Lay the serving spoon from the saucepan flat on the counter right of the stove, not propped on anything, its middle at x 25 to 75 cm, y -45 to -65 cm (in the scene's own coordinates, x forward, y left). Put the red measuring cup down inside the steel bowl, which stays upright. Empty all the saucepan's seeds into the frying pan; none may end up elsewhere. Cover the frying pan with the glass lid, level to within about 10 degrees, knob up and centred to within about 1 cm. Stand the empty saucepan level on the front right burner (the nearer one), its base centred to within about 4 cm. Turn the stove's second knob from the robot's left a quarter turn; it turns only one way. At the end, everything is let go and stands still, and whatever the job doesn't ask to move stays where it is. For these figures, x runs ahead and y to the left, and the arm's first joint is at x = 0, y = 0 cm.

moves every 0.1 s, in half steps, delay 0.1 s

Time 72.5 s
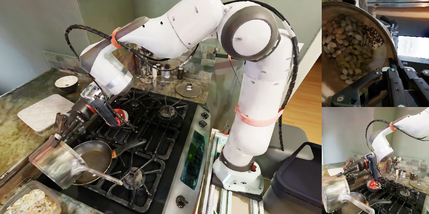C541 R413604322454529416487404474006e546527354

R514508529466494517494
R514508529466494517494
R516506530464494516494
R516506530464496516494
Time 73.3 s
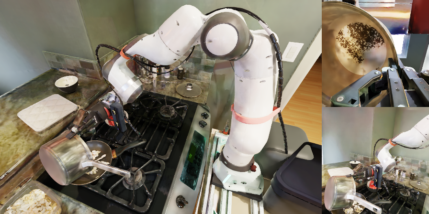C541 R419607333453498412502400501006e539532364

R512504523471494512494
R507500511479494508494
R502496501486494506494
R497488495488494505494
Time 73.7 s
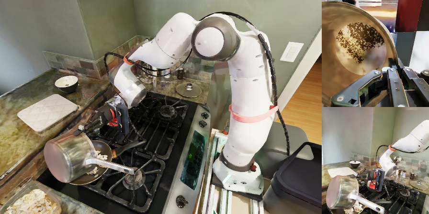C541 R421610337453487413506401511006e536535369

R498486493489494503494
R498488493489494503494
R497494495491494501494
R497500497494496500494
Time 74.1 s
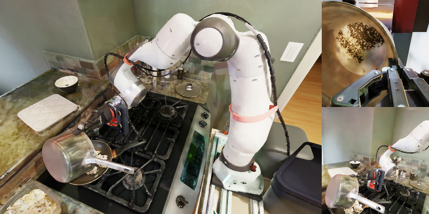C541 R421608336454484413508401513006e536536369

R496504499
R499504497
hold
hold
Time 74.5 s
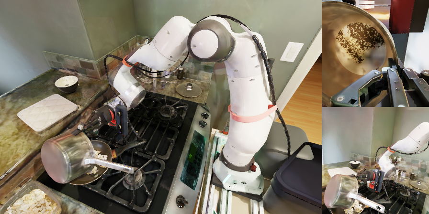C541 R420608336455482413509402516006e534537370

R501496498
hold
hold
hold
